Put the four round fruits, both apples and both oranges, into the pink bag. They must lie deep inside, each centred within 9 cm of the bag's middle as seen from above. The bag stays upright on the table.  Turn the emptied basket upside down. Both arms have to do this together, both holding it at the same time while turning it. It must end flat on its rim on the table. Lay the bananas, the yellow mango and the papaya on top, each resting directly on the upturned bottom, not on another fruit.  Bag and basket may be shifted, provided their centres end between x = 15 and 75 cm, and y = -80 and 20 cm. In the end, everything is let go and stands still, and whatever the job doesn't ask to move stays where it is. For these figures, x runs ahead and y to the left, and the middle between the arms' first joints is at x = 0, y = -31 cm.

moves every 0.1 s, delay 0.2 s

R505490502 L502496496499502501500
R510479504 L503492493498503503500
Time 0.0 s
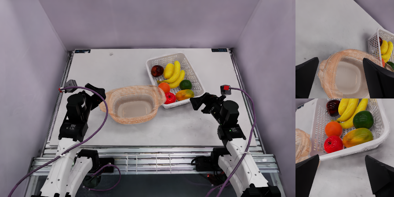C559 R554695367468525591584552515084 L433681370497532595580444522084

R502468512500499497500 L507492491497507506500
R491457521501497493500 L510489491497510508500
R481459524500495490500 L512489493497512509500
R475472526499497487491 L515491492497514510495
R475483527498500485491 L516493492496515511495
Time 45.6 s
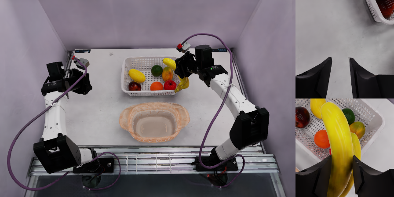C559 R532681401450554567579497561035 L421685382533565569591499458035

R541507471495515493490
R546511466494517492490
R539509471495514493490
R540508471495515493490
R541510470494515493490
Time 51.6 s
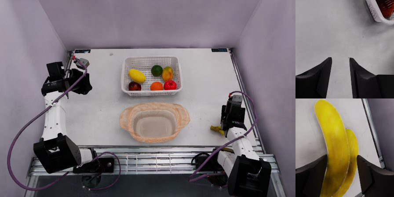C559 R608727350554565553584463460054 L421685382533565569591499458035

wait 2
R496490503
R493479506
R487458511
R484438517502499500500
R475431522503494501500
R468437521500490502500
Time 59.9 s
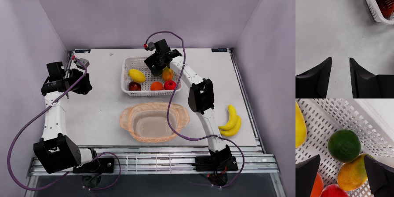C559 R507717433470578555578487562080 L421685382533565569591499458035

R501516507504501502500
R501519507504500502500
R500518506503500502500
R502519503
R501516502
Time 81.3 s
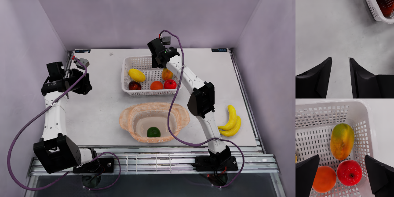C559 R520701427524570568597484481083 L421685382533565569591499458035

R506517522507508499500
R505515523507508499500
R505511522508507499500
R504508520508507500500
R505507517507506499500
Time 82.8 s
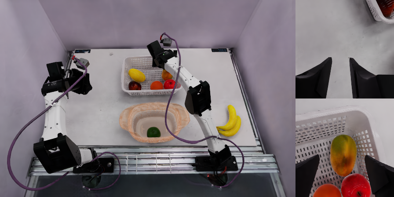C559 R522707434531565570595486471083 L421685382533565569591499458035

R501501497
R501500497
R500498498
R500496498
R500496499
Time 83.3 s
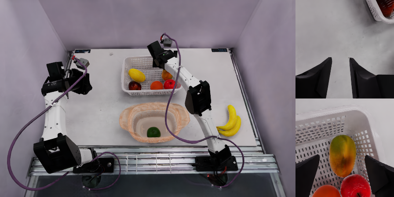C559 R522708434532565569594485471083 L421685382533565569591499458035

R500496499
R499494499
R499495499
R499494499
R499495499
R499495499
R499495499
R499497499
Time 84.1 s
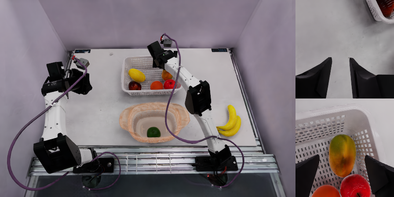C559 R522709434532565569594485471083 L421685382533565569591499458035

hold
R499502500
R499503500
R499503500
R501510497497498502500
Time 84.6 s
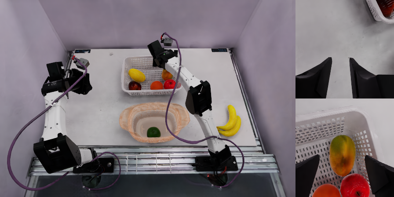C559 R522707434531565570595486471083 L421685382533565569591499458035

R502517493495496505500
R504527490492493508500
R501527492493491512500
R498524500495490514500
R494523504496490514500
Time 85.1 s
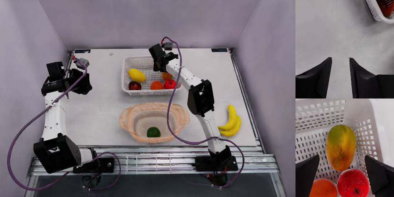C559 R523714429527572564596486476083 L421685382533565569591499458035

R490524506498491512500
R490527505499493509500
R491526503500494505500
R493522505502496503500
R495517508503498502500
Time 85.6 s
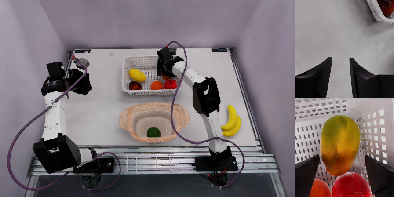C559 R525725428513579559598497483083 L421685382533565569591499458035

R496514509503499501500
R497511509
R498511508
R499514506
R499516505
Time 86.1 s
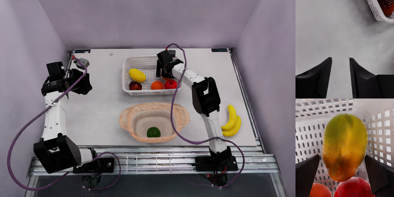C559 R523728429510578561599499485083 L421685382533565569591499458035

R499516505500499500460
R500516504500499500460
R500517503499499499460
R500517503499499499460
R500517502499499499460
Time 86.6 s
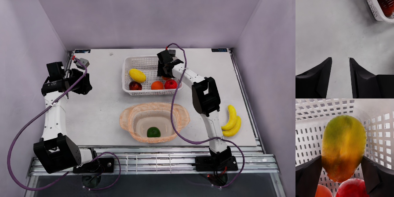C559 R523728429509578562599500485067 L421685382533565569591499458035

R500517502499499499460
R499507504
R497497507
R498490506497500499490
R499483503497500499490
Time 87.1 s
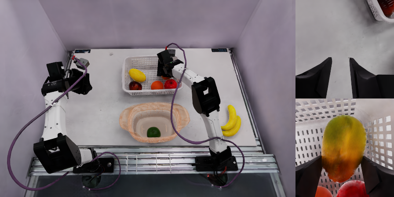C559 R523728431509577564599501486067 L421685382533565569591499458035

R502481496497500499490
R503481494
R503486494
R502486495
R501485498
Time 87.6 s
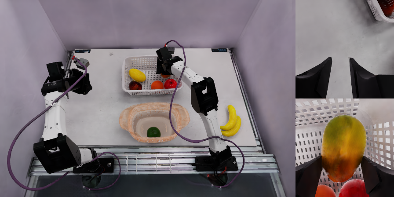C559 R522725432509578562599500486067 L421685382533565569591499458035

R500484499
R500484500
R500484500
R500484501
R500486501
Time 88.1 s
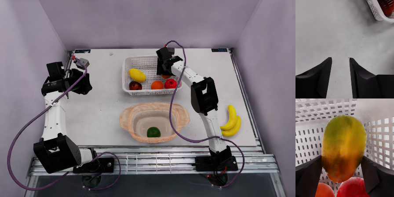C559 R522725431510579560599499486067 L421685382533565569591499458035

R500488501
R500491500
R500491501
R499493501
R500496501
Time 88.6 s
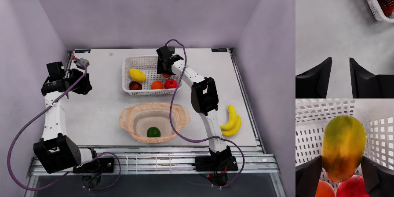C559 R523723431510579561599499486067 L421685382533565569591499458035

hold
R500502501
R500502500
R500502500
R499502500
R500502500
R499502500
R499502500
R499502500
R499502500
hold
R500502500
R498493503502500501490
R497484506504500501490
R497463506506500502490
R497443506507500503490
R501427501507499502490
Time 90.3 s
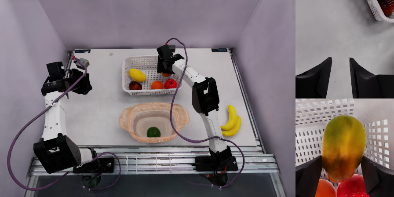C559 R522720432509578562599500485067 L421685382533565569591499458035

R506419495507499501490
R524427486504498498490
R540439481500498496490
R551466480496498494490
R556488483494498494490
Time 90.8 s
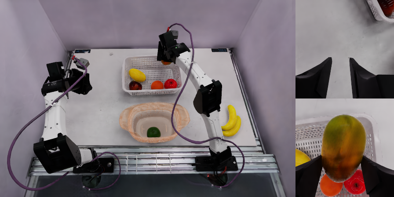C559 R522693434505570572599506487067 L421685382533565569591499458035

R553505484493497493490
R533514487492496494490
R528516492494495496490
R526517493495494497490
R536521490494495496490
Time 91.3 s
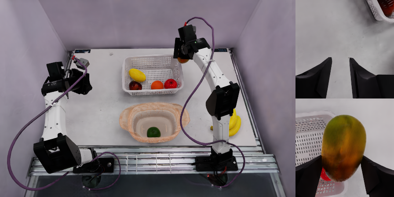C559 R543686428510572568599500486067 L421685382533565569591499458035

R530512495497496497490
R531509498499497498490
R530511497500496499490
R533518494498495498490
R526514496499495499490
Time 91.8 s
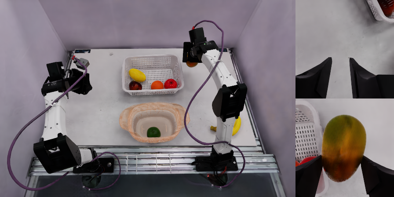C559 R556692425511577563599496488067 L421685382533565569591499458035

R528513499500496499490
R530514498501496499490
R534518495500495499490
R526513497500495499490
R527512498501495499490
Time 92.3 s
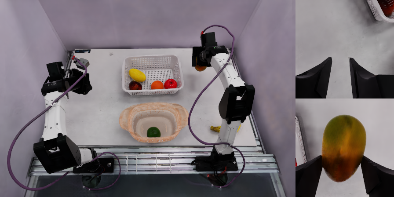C559 R569698421511579561599494490067 L421685382533565569591499458035

R529514498502495499490
R534519494501495499490
R526514497501495499490
R528513499502495499490
R529514499502495499490
